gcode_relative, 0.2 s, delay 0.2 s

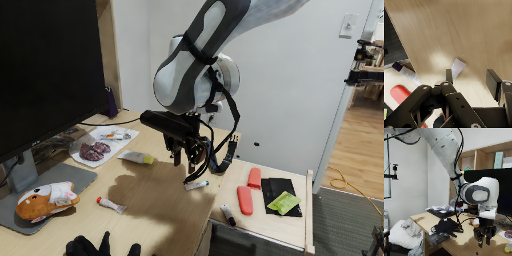R 606 -122 86, -1 0 -100, 100 -8 -1, 46. Camera 267 376 519, 48 -74 -46, -83 -56 5

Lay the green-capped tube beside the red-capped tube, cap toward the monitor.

G91 G1 X-8.0 Y-13.5 Z-0.8 A0.0 B0.3 C-8.4 S45.4
